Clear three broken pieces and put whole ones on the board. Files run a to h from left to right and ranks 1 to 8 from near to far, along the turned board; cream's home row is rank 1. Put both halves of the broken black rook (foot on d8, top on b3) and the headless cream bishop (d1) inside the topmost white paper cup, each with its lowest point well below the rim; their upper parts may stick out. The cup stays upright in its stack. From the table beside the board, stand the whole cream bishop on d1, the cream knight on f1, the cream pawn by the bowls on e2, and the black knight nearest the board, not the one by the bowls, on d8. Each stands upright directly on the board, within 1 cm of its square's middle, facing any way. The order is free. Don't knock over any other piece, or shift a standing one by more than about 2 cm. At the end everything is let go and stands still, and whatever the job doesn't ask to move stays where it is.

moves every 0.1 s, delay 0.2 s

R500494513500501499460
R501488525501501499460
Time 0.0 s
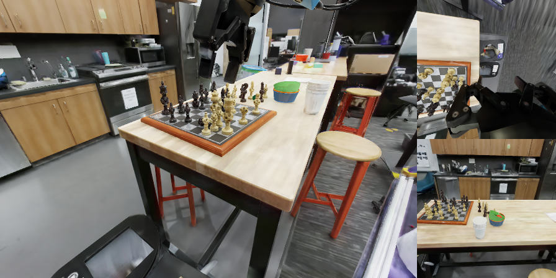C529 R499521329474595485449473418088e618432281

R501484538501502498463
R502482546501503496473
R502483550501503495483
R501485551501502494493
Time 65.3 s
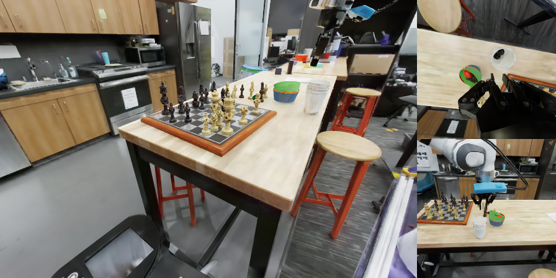C529 R594526435489599505455500411030e599433315

R478520553498500497500
R480522553498501497500
R481524553
R481525553
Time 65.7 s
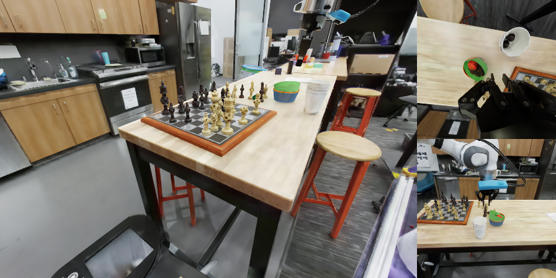C529 R586529447491599504454500411030e587439327

R480527552499500499500
R479528552
R479530551499501499500
R480531549
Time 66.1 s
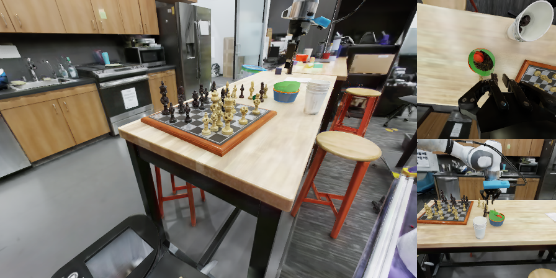C529 R580532459492600504452500412030e580447338

R484528539
R486527535
R487525531
R488523528500502501500
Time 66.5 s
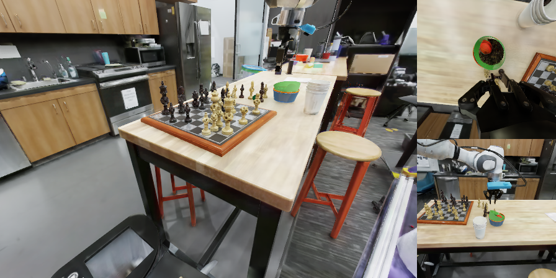C529 R576537469494600504453501412030e576456347

R489523525
R491522521
R492521518
R492521516
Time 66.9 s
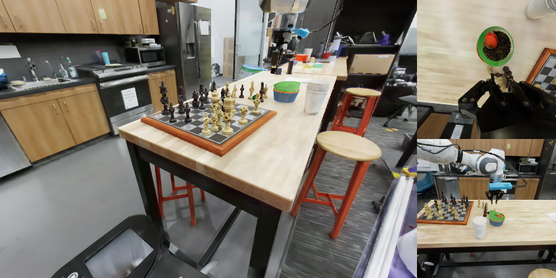C529 R573540475494600505452501412030e576461352

R493521515499502502500
R493522514499502502500
R493522514499502502500
R493521512
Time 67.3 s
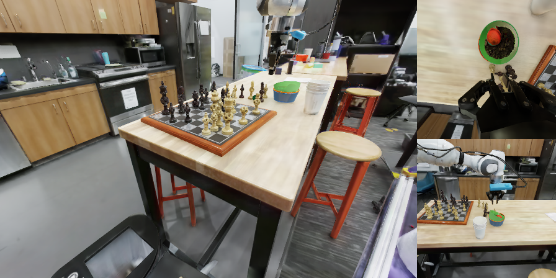C529 R572541477495600505452502412030e576465354

R494519510
R495517508
R496516507499501503500
R496515506499501503500
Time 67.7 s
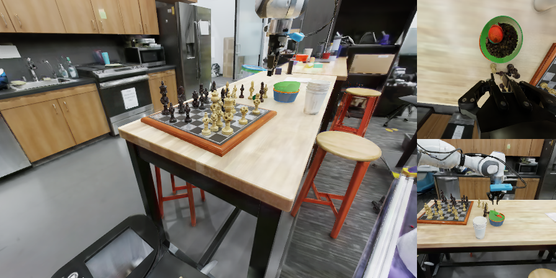C529 R572543479495600505451502413030e576467356

R498514505
R499510504
R499505502
R498500501
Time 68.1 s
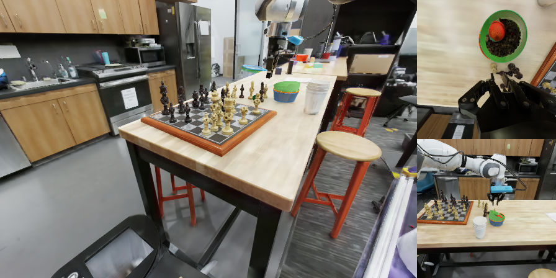C529 R571547480493600504451500413030e576469357

R498497500
R499497499
R500498498
R501499498
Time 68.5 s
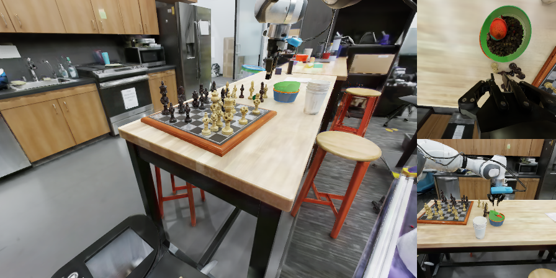C529 R570547481492600504451500413030e576470358

R501500498
R501500498
R501500498
R501500498
R501500498
R501500498
R501500498
R501500498
R500500498
R500499498
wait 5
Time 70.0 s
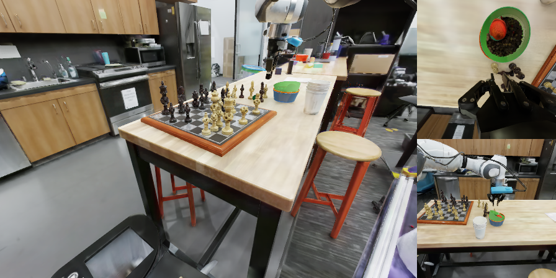C529 R571547480492600504450499413030e577470358

hold
hold
hold
hold
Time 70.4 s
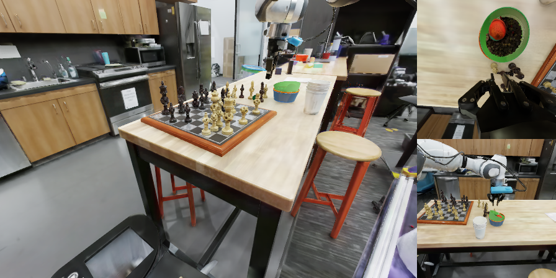C529 R570547480492600504450499413030e576469358

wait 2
R500513501500500499507
R499523501500500499507
R498525501500500499505
R498527504
